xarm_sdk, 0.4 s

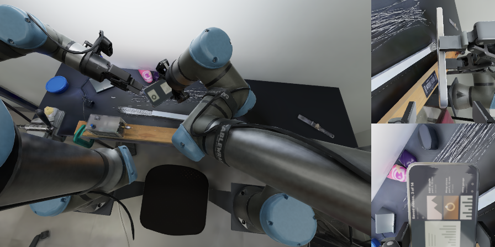R 382 64 185, 27 41 -87, -63 -61 -48, 77. L 343 151 216, -16 -87 -47, -28 -41 87, 68. Camera 49 -38 671, 38 3 -93, 10 -99 1
right.set_servo_cartesian([381.7, 63.8, 185.3, -151.1, 5.4, -42.7])
right.set_gripper_position(750)
left.set_servo_cartesian([343.5, 151.1, 215.8, 118.4, -10.3, -15.9])
left.set_gripper_position(663)

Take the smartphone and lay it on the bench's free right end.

right.set_servo_cartesian([381.9, 64.0, 185.4, -151.1, 5.4, -42.8])
right.set_gripper_position(361)
left.set_servo_cartesian([345.5, 158.9, 219.6, 118.2, -10.4, -15.9])
left.set_gripper_position(672)
